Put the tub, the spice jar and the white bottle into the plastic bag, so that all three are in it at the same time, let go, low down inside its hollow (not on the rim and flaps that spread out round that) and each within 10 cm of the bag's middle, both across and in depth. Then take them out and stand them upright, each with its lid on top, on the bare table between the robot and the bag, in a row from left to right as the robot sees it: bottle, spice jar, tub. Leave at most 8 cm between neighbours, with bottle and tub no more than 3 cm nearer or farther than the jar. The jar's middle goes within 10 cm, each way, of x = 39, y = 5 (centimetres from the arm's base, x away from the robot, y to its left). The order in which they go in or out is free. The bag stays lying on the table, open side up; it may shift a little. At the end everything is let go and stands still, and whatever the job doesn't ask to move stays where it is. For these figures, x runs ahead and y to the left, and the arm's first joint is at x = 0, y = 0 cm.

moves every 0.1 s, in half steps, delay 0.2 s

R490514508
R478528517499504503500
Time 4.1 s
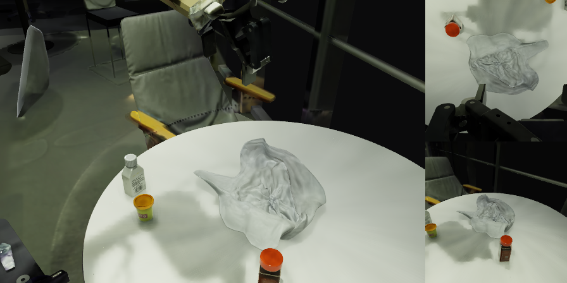C532 R508552378507596528439482577084e408481287

R457556533500516511500
R441576549498528518500
R430592560499542526500
R426600566499550532500
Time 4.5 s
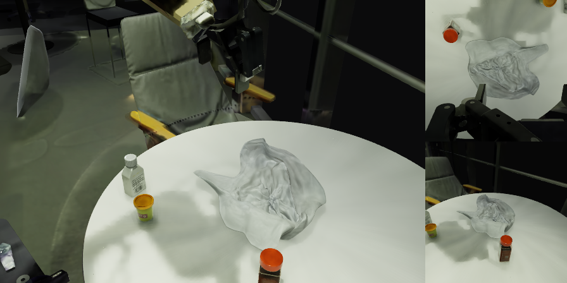C532 R505557380506596526442482579084e408481287

R430604564499554537500
R433606561499558539500
R437608560499558539500
R439608559499558539500
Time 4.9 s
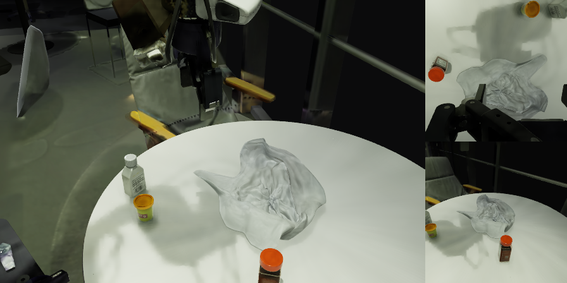C532 R494572387496597523465477591084e411480292

R440610556499558539500
R442610556497560537500
R443614553497560537488
R445614552497560537488
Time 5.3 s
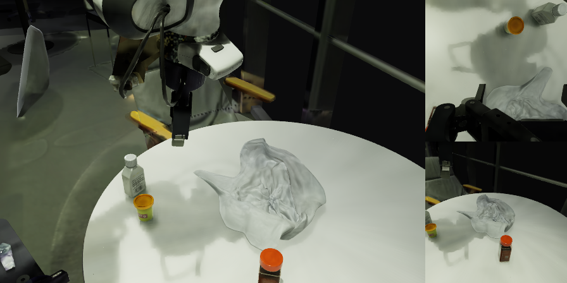C532 R484589395484596524497475597084e417480300

R448618549497560537488
R453620545495560538500
R458624543495560538500
R461626540495560538500
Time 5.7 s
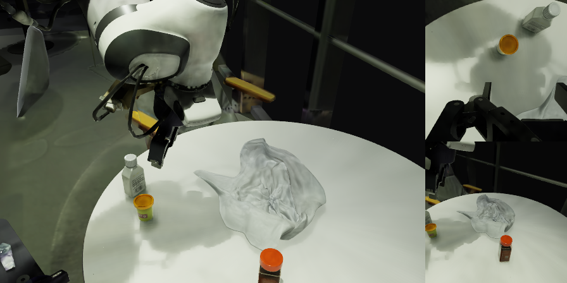C532 R476607401473592528530480593072e425482309

R467630538495558538500
R472634534495558538500
R482630532496546529500
R490626531497534520500
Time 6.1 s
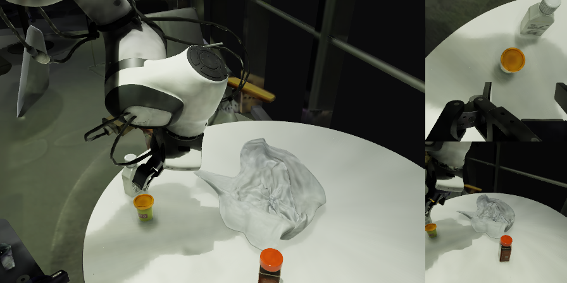C532 R469626405464586535559492581072e434487321

R500600528500520511500
R503578526502512506500
R508542523504506500500
R509516520506504500500
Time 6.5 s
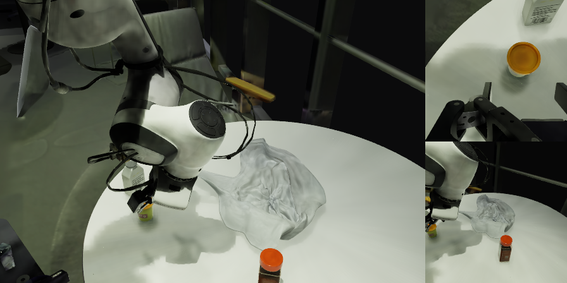C532 R466644406461584538571502570072e443494332

R509498518506504498500
R508492516506504498500
R507492512506504498500
R504492511504504500500
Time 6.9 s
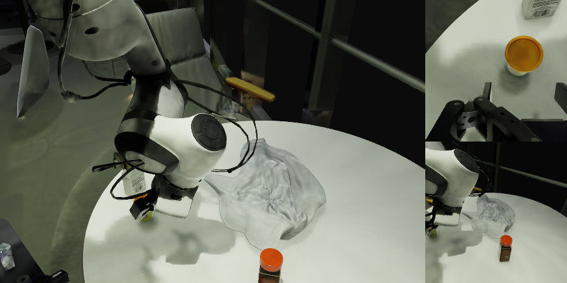C532 R466649407460583538572502569072e446498336

R505494507
R504496505
R501498504
R499498503
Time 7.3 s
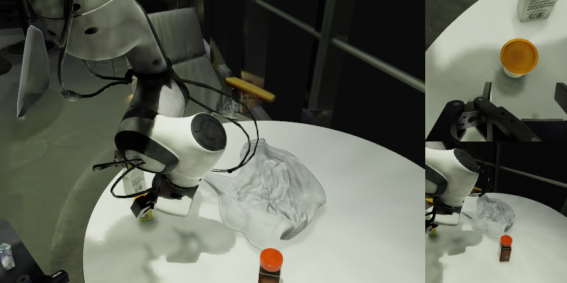C532 R467648409461583540573501568072e447498336

hold
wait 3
R488518509
R475534518
R466560530
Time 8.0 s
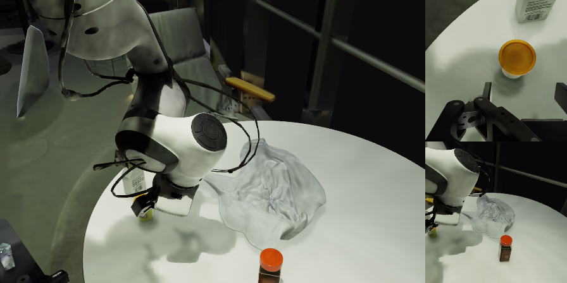C532 R467648409461583541573501568072e447498336

R462582535
R470582534
R477574530
R491552521
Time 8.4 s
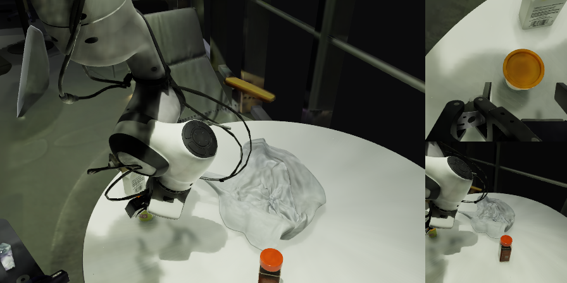C532 R462653412461582542573501568072e448501339

R499532513
R503516508
R504508505
R503506501
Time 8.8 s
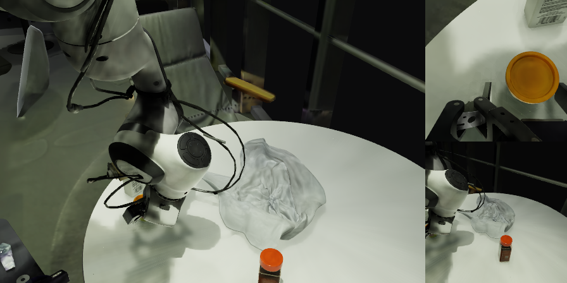C532 R459660415460582541573502568072e451506344

R502506499
R500508500
R500506500
R500506500
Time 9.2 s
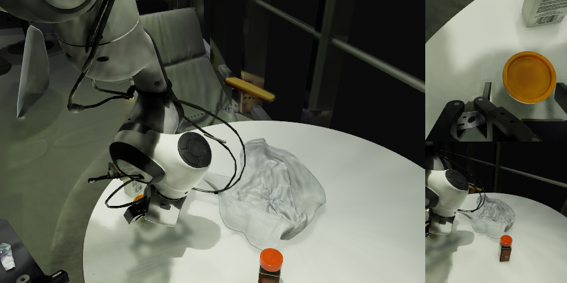C532 R460660416461582541573501568072e451507344

R502506499
R502504499
R504502499
hold
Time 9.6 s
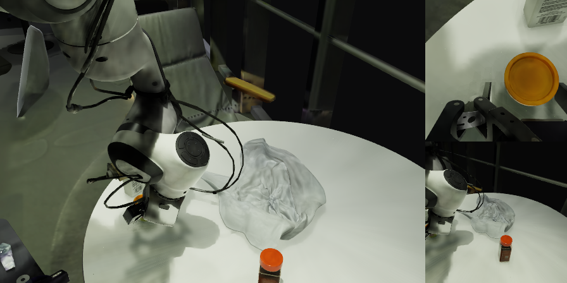C532 R459661416461583541573501568072e451507345

hold
hold
hold
hold
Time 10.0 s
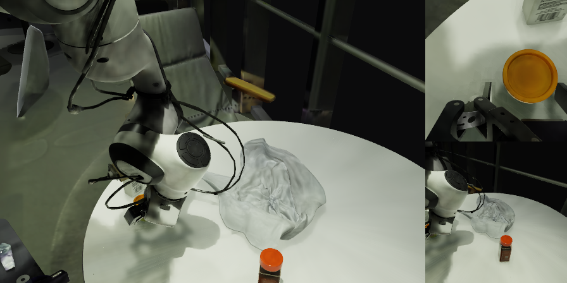C532 R460661416461583541573501568072e451507345

R498498501500500500460
R498498501500500500460
R498498501500500500460
R500498500500500500460
R500498500500500500460
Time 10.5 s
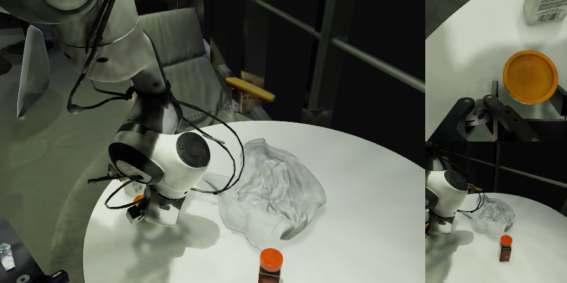C532 R460661416461583541573501568050e451507345

R499498498500500500460
R499498498500500500460
hold
R499480498
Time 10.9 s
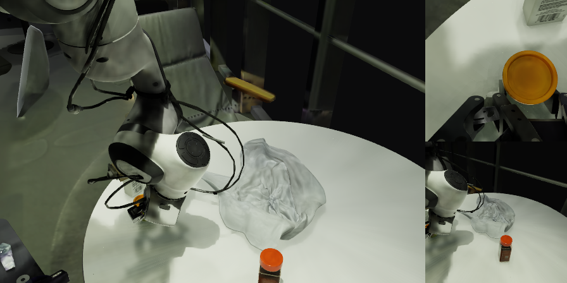C532 R460661416461583541573501568042e450507344

R499460498
R518428504
R537396508
R576384515500518500490
R606386521498534501490
R625408522499548503490
R630432524497556503490
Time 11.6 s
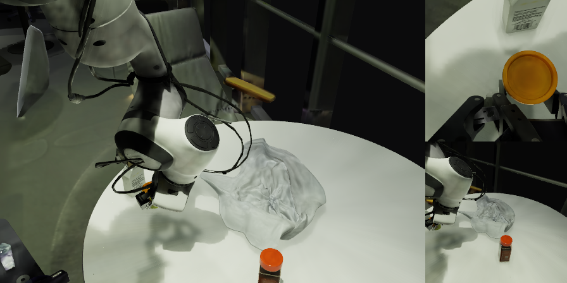C532 R468651419465583544577499564042e448503341

R636454527498560505490
R641468531497566503490
R647478535500568504490
R651490540500568504490
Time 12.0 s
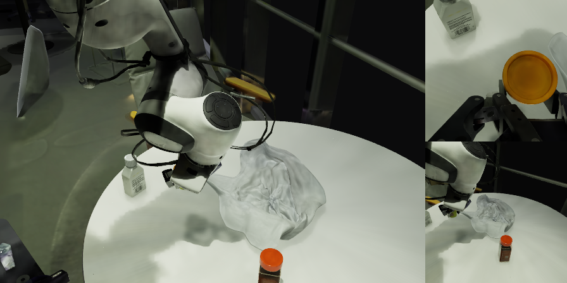C532 R488640423478583552591499540042e447500338

R654504543500568504490
R657512544499570503490
R660522547501570502490
R661526549501568502490
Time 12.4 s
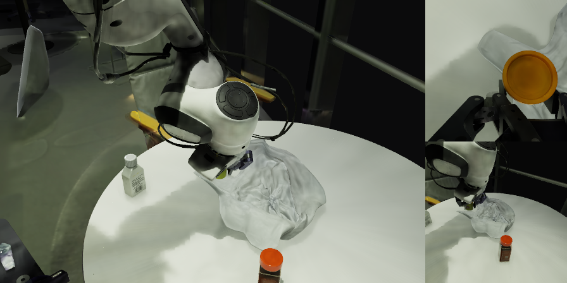C532 R509636428496583556600500508042e450503340

R648534548501552502490
R636540546500536500490
R605546536499518498490
R577548525497510499490
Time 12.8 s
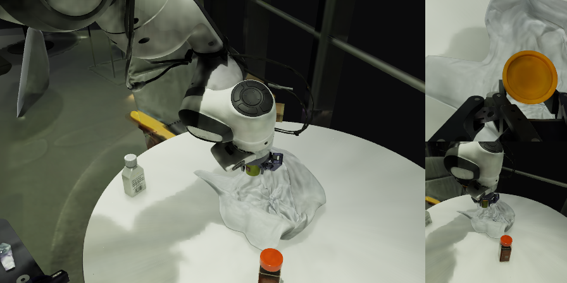C532 R530639433512583555597501477042e455512346

R549536516
R529522510
R520508508
R514500503
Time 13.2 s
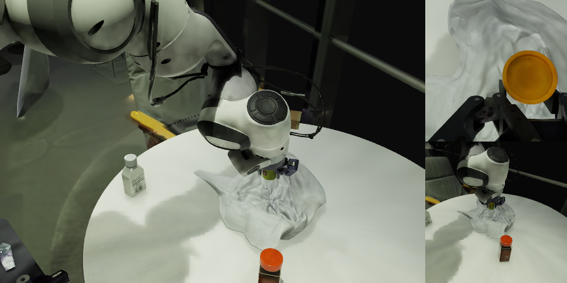C532 R540645436516583554596500471042e458521351

R511498502
R509500501
R506502498
R504504499
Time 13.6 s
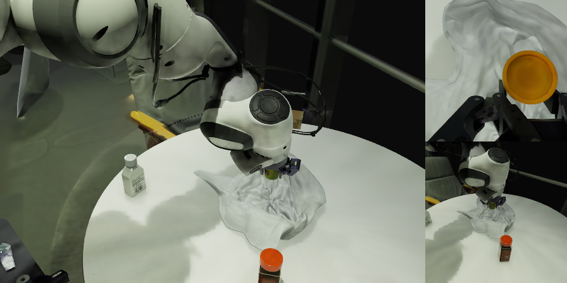C532 R542645437516583554596500471042e459522352

R501504497
hold
hold
hold
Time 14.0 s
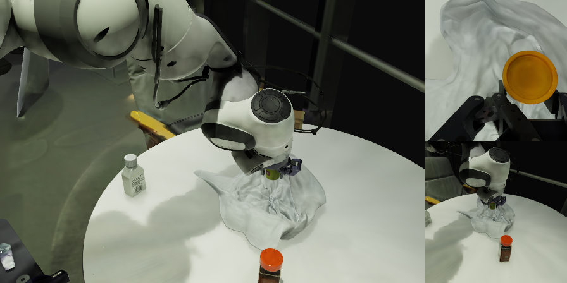C532 R542645437516583553596500471042e459522352

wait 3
R497520503
R496540506
R496564508
R501582508
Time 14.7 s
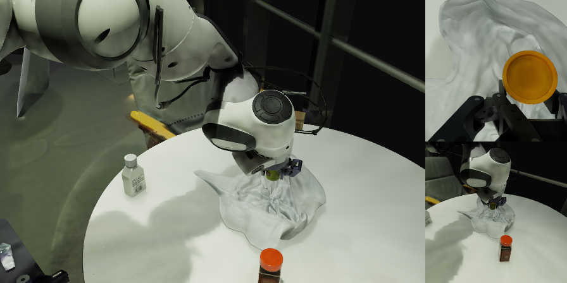C532 R542646437516583553596501471042e460523352

R507576506
R511564507
R512542508504502494490
R512526508504502494490
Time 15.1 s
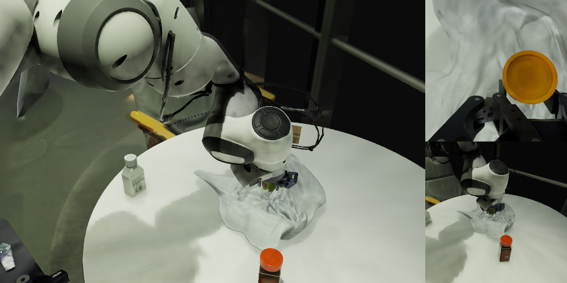C532 R540657437513584552596502472042e462529353

R509510507504502494490
R505506502504502494490
R503506501
R500506500
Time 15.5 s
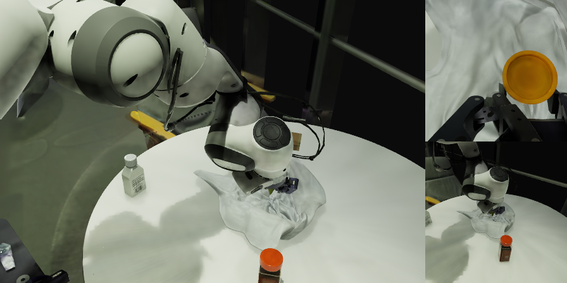C532 R542661438514584553596502472042e464533354

R500506500
R500506500
R500506500501502497531
R500506500500502500531
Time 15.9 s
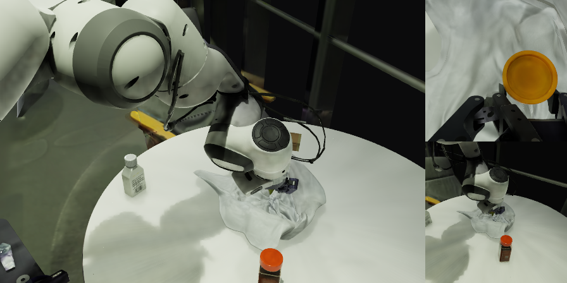C532 R542661438515583554596501472042e464534354

R499506498500500500531
R499504498500500500525
R498498494500500500512
R495492491
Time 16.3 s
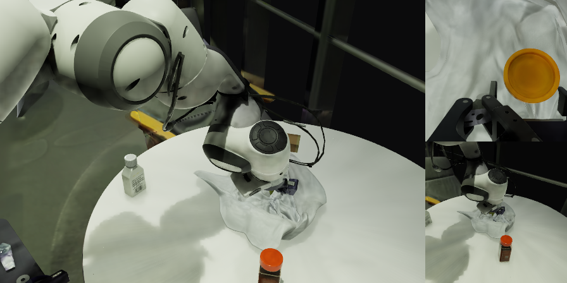C532 R542662438516583554596501471066e465534354

R491478480
R486462469
R480434452
R472406436
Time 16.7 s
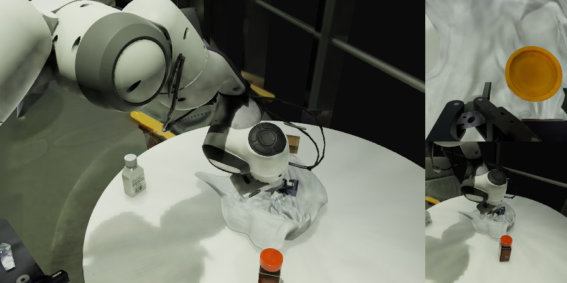C532 R542662437517583554596500471072e465534354

R465380421493498505500
R460364408486498507500
R452366377473498512500
R443376346462498518500
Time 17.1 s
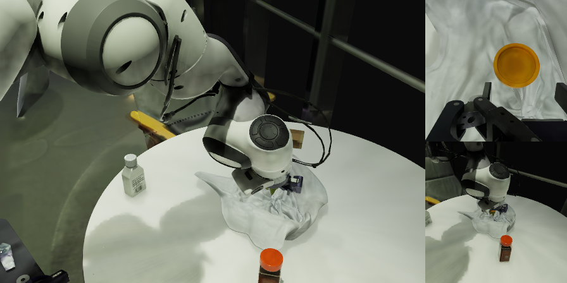C532 R543653432518583553595498470072e463526350

R434398320454500521500
R427414303451502522500
R426432295451504522500
R428446292451506522500
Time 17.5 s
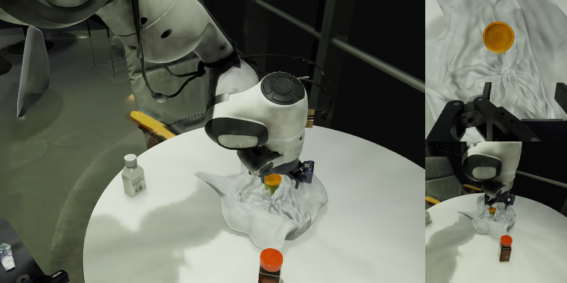C532 R543637414514591539596497473072e454510345

R430460292451506522500
R431470295453508522500
R435486317462508518500
R438498337471508515500
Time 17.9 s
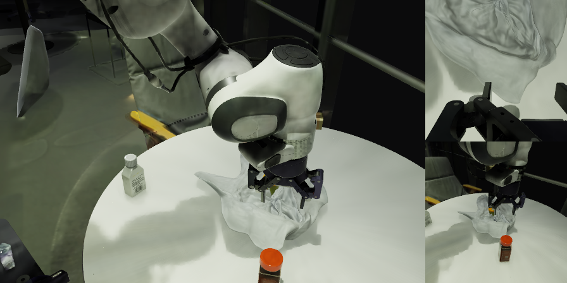C532 R539630387507598516596497474072e446499338

R444512378481506511500
R448520411489506510500
R454512445492504507500
R463502463496502506500
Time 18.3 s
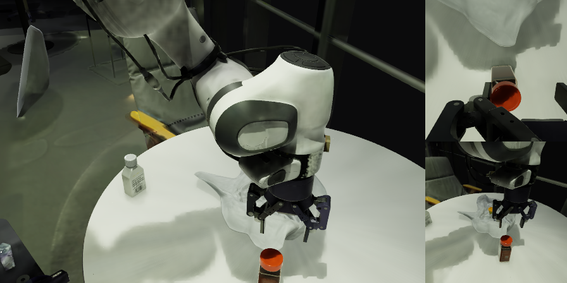C532 R535631367502600503596499472072e444496334

R472494470
R473492474
R475492473
R475492473
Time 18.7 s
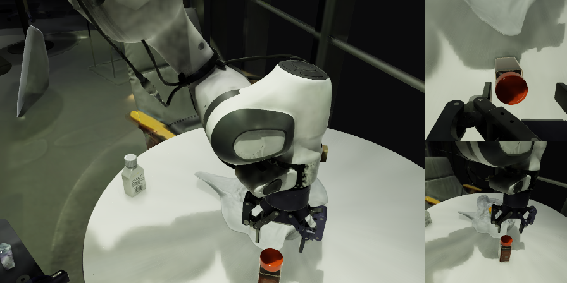C532 R533633364501600502596500472072e444496334

R476490477
R481488484
R486488492
R492490496
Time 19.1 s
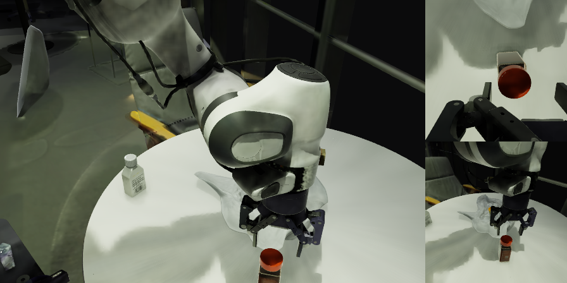C532 R531633362500600500596500472072e444495333

R496496501
hold
R501504502
R503506501
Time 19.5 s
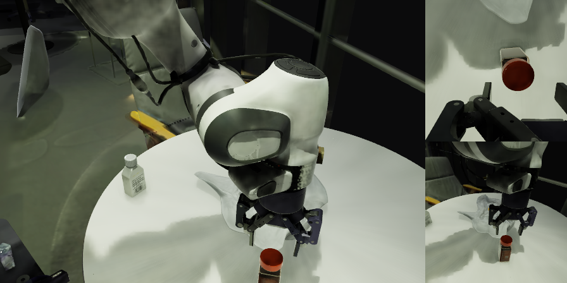C532 R530631361500600501596501471072e443493330

R503506501
R503506501
R504504500
R506504500
